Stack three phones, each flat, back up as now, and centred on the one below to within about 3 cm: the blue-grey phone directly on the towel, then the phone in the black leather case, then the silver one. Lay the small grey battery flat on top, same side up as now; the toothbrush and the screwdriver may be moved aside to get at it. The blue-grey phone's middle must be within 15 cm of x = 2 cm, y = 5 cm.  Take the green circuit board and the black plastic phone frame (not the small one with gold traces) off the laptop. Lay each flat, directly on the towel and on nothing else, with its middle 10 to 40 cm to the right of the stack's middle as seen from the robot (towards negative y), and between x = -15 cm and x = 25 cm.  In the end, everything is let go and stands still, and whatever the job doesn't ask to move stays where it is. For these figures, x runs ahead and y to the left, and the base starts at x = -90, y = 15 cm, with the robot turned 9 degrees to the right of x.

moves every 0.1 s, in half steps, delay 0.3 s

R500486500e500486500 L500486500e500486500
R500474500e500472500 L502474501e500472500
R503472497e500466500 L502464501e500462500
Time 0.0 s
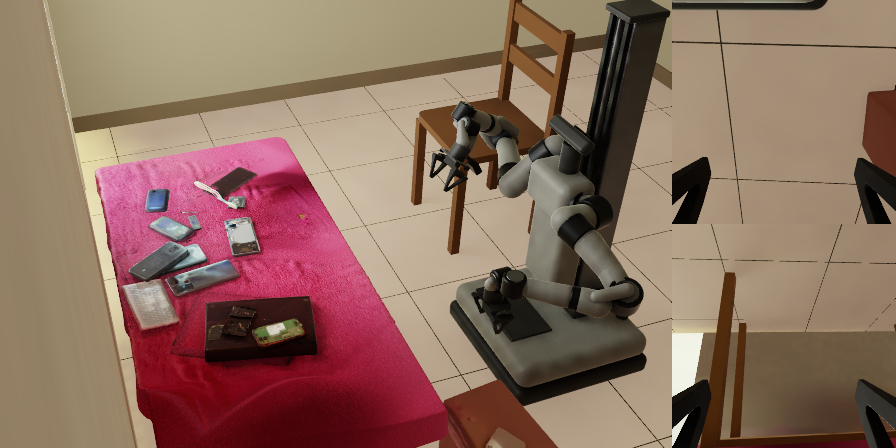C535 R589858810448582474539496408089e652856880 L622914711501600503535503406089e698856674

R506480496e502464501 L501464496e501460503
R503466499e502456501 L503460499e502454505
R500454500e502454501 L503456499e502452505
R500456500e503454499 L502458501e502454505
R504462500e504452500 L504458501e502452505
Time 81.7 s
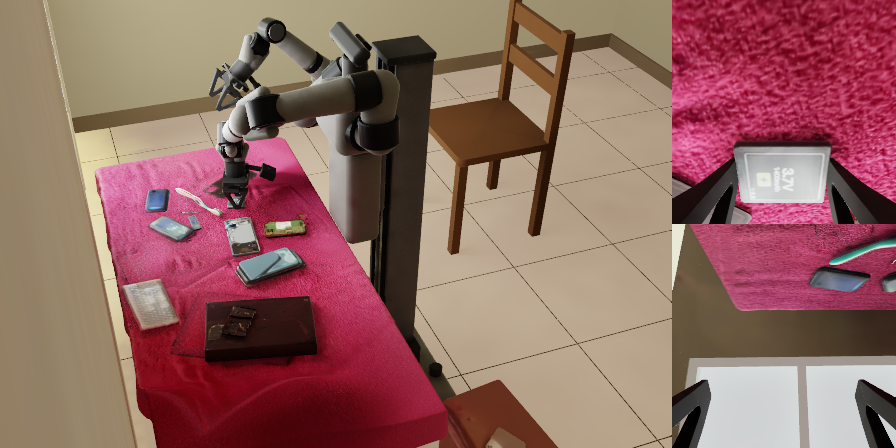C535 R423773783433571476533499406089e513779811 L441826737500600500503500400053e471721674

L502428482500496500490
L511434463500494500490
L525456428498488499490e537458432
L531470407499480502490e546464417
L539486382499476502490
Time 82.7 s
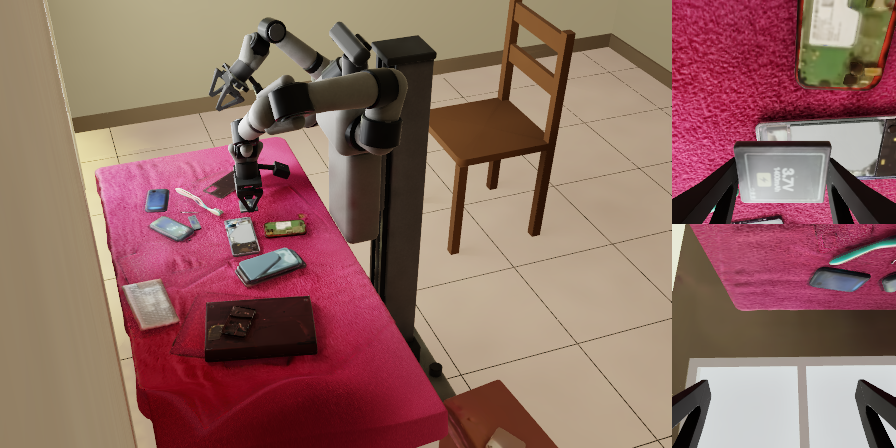C535 R423773783433571476533499406089e513779811 L454811709501600500521499402053e488703652

L547488385499478502490
L536484398501480503490
L527488418501482503490e587504458
L522494431501486503490e573514460
L520506456500490500490
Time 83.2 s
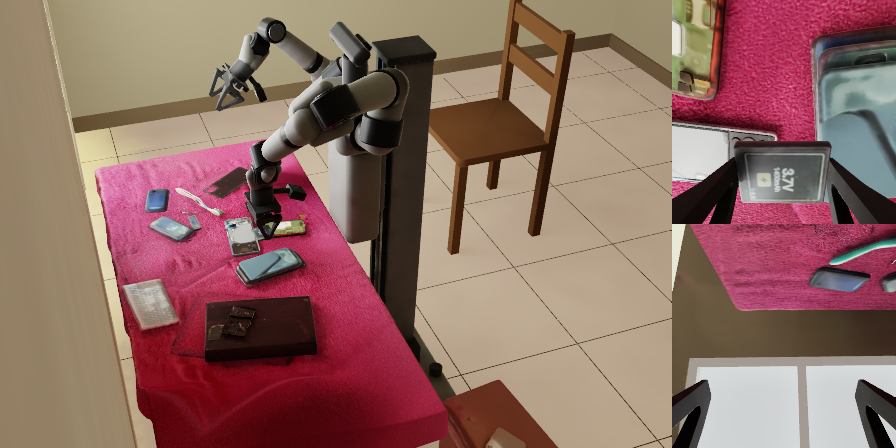C535 R423773783433571476533499406089e513779811 L466810678501600499540499408053e511698637

L512512472
L507522487
L501526492e497526478
L498514495e500520481
hold
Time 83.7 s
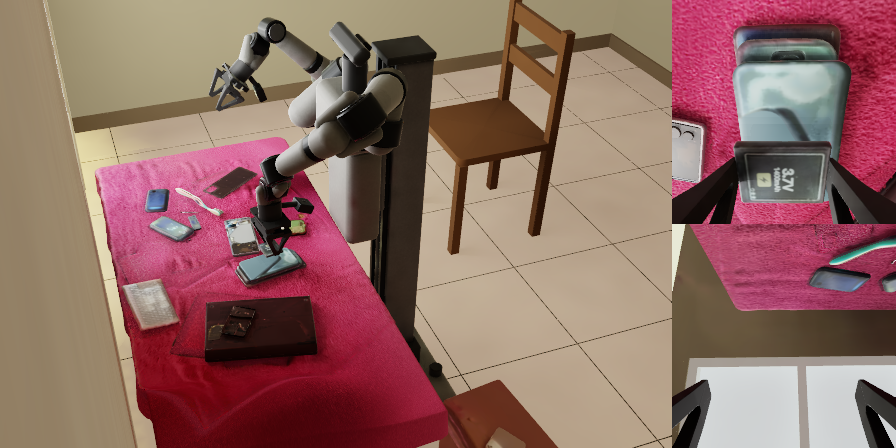C535 R423773783433571476533499406089e513779811 L470811666500600500548499412053e523700631

L494492498
L494492498
L494492498
L496494501
L497496501
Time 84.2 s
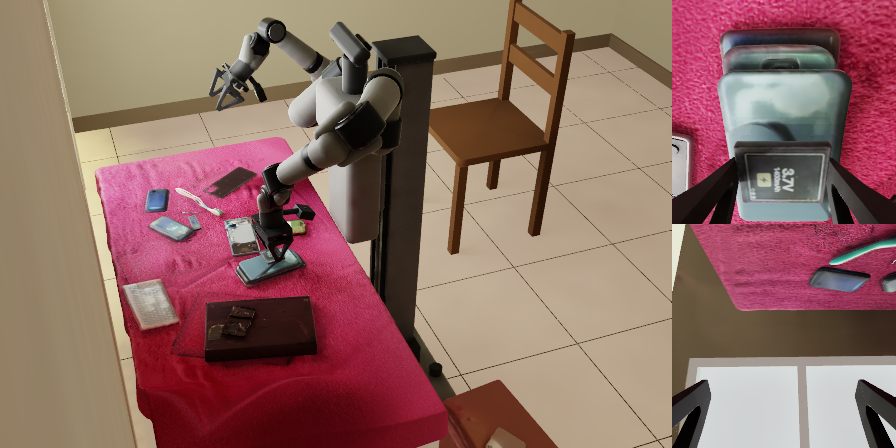C535 R423773783433571476533499406089e513779811 L471816665501600501548500412053e522703628

L498496499
L498496499
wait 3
L500510500
L500524500
L501528503
L503526503e491524484
L502516501502500501518e498518487
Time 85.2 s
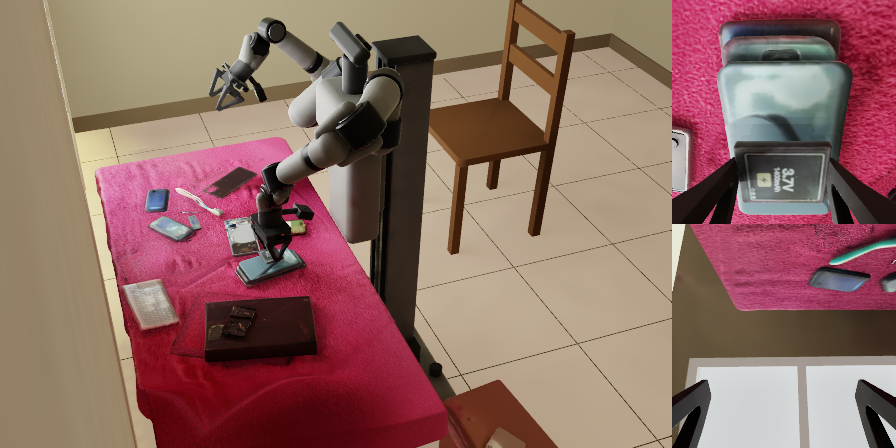C535 R423773783433571476533499406089e513779811 L470816665500600499549499413053e522704628

L504508499503498499518
L504502499501498498517
hold
hold
hold
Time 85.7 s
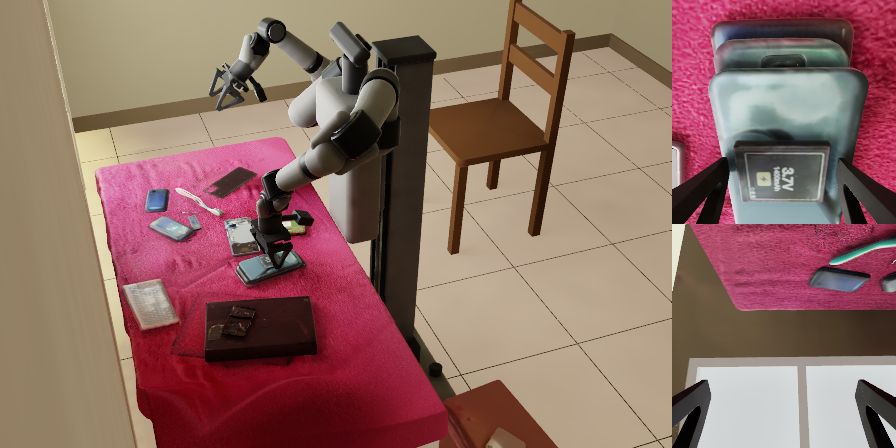C535 R423773783433571476533499406089e513779811 L470820665499600500548500412067e520707626

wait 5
L500482500
L500466500
L499446497
L494434498
L489440477501492504508e553484500
L485448459499482502508e554492498
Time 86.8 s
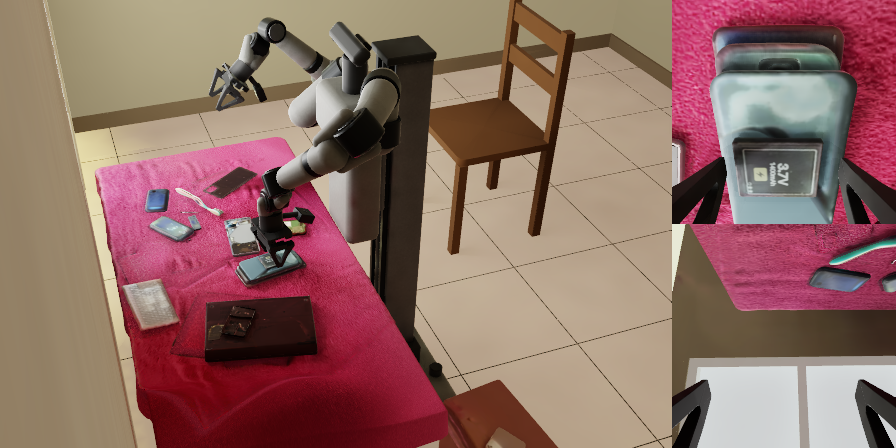C535 R423773783433571476533499406089e513779811 L471817665501600500549499413069e522706626

L481466421500464500505
L473476395500452500500
L466478369499444502500
L467478372499442502500
L469478372500444500500
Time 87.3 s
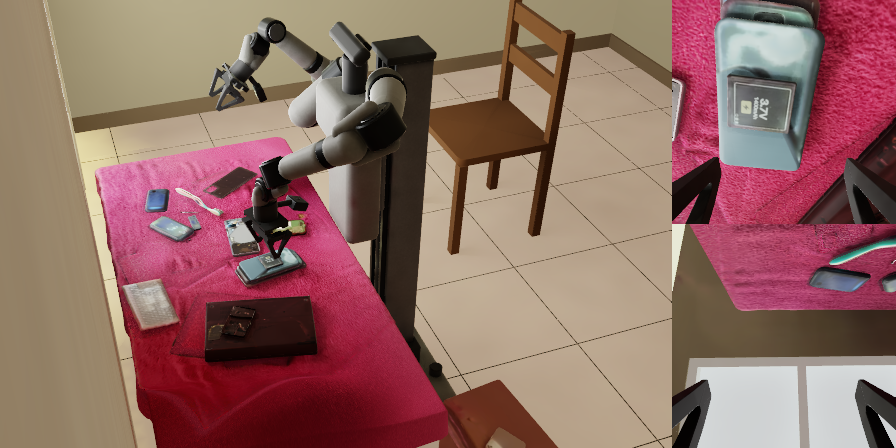C535 R423773783433571476533499406089e513779811 L468806655501600500563500422076e532703626

L470480379500446500500
L475484398499454502500
L481490415500460500500
L486502444500472500500e492514487
L489512460500482500500e490516486
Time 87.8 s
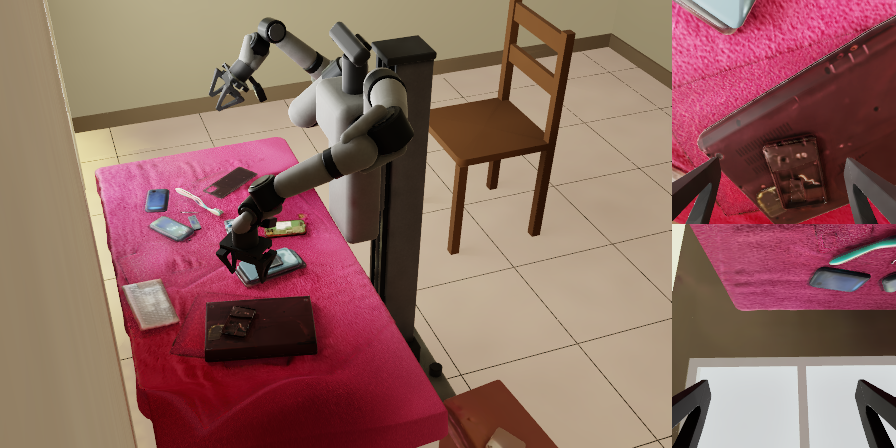C535 R423773783433571476533499406089e513779811 L460801626500600500590500457076e536704625

L499540485501494498500
L505560487
L498552495
L499542502
L496518499
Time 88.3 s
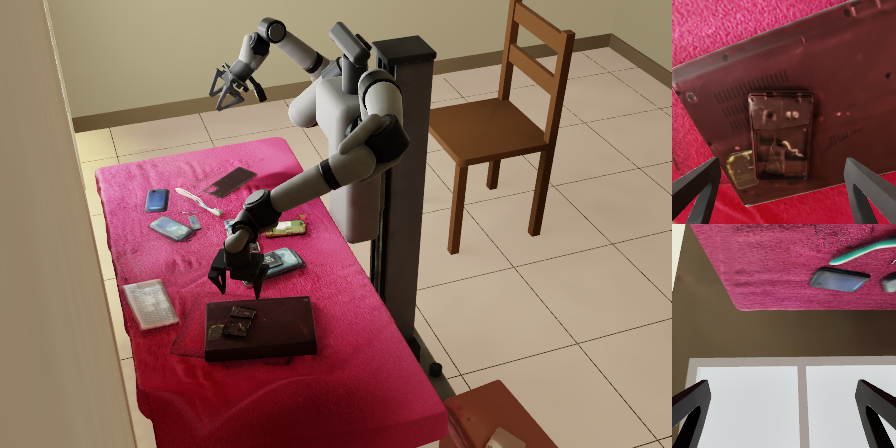C535 R423773783433571476533499406089e513779811 L457803613500600501598500479076e534708622

L497504497
L497498497
L497498497
L497498497
L497498497
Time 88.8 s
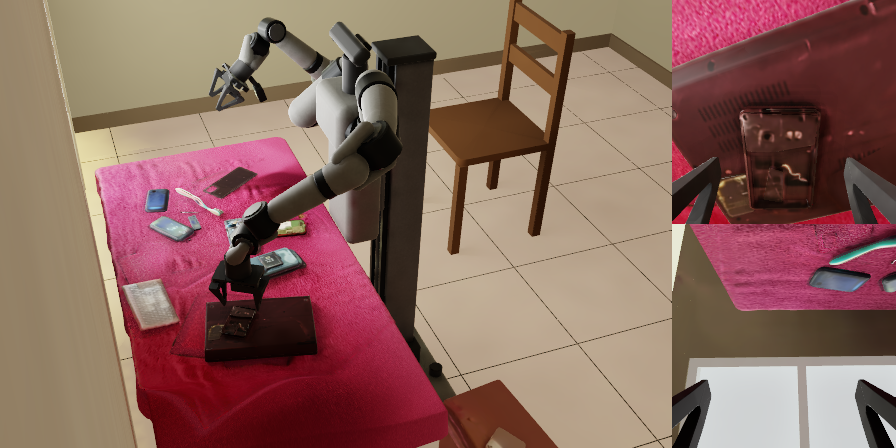C535 R423773783433571476533499406089e513779811 L456811613500600501598500479076e530711621

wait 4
L501512498500498500500
L500524494500494500500
L501530496
L503528499
L501522503
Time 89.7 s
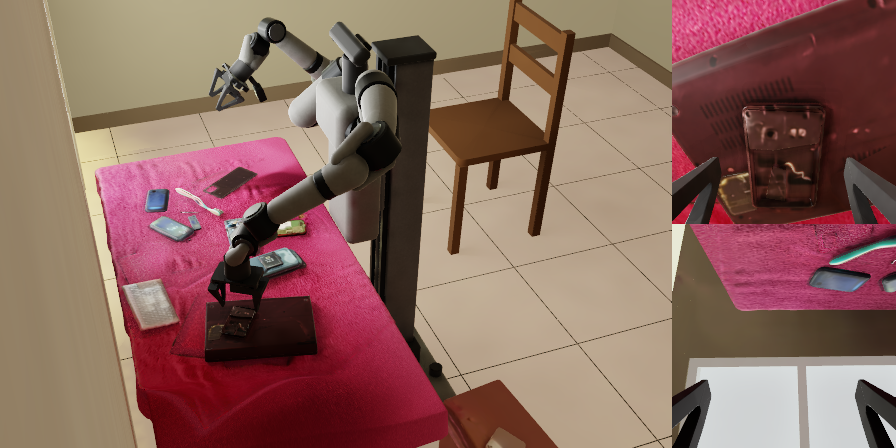C535 R423773783433571476533499406089e513779811 L456812612499600500598501480076e529711621

L500520500
L502512501
L502506501
L500500500500500500460
L500498500500500500460
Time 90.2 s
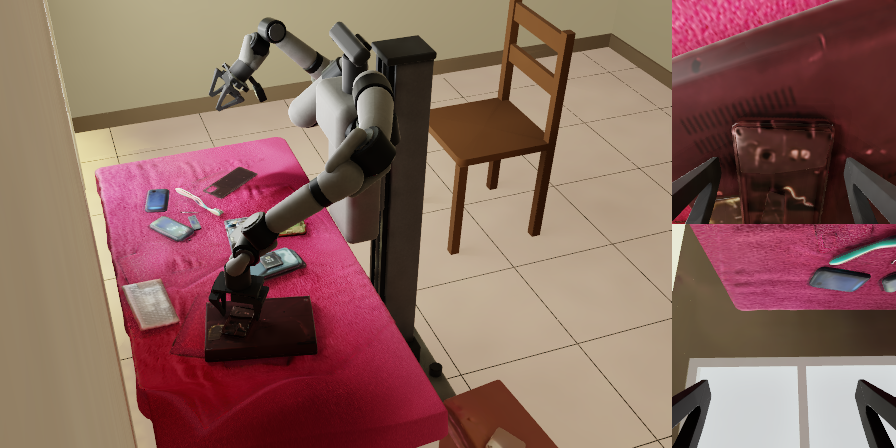C535 R423773783433571476533499406089e513779811 L456818611500600500598500481076e527714620

L500498500500500500460
L500498500500500500460
L500498500500500500460
L500498500500500500460
hold
